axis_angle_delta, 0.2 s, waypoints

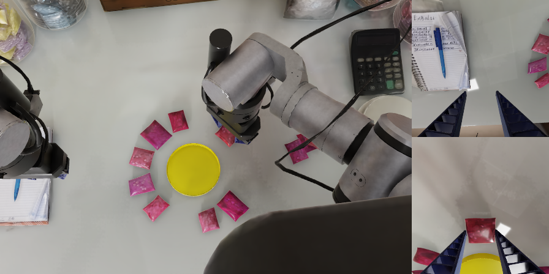R 402 -42 15, 1 -1 -100, -78 -63 -1, 47. L 330 312 122, 0 0 -100, -11 -99 0, 51. Camera 132 44 919, 28 -4 -96, -13 -99 0

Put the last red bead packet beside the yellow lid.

right position: 0.0 0.0 0.0; rotation: -0.75 -0.64 -0.18 0.1; gripper: 4.8
left rotation: -0.66 -0.74 0.12 0.1; gripper: 5.1
